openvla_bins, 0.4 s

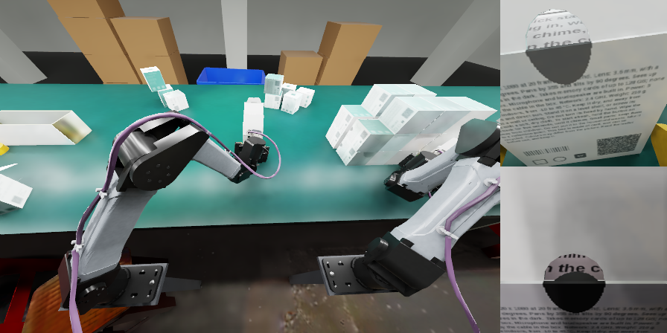R 711 11 548, 95 -16 28, 31 73 -61, 92. L 9 -93 642, 8 -53 85, 99 15 0, 92. Camera 466, 2 -65 -76

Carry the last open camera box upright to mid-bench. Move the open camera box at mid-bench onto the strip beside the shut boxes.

104 129 117 127 127 128 255 124 141 103 130 128 127 255
